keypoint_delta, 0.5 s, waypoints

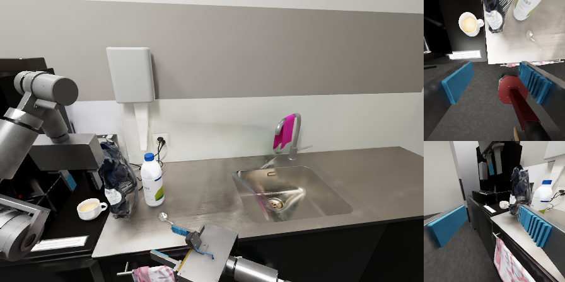R -109 442 356, -91 8 42, 42 0 91, 74. L -362 359 477, -2 97 22, 100 0 8, 64. Base. Head 0 24. Camera 640, 0 41 91, 100 -1 0

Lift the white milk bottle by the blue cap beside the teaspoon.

R500500500500500500500500500 L500500500496500500505500500 B525500486
